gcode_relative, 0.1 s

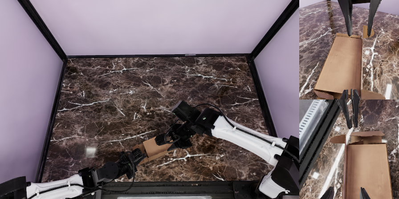R 181 -16 134, -33 56 -76, 93 34 -15, 33. L 142 91 110, 45 -81 -38, -86 -50 5, 2. Camera 40 58 908, 42 0 -91, -1 -100 -1

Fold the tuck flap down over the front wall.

T1 G91 G1 X0.9 Y-0.7 Z0.2 A0.0 B-0.4 C-0.2 S32.2
T2 G91 G1 X0.3 Y-0.5 Z-2.1 A0.0 B0.0 C0.0 S2.6
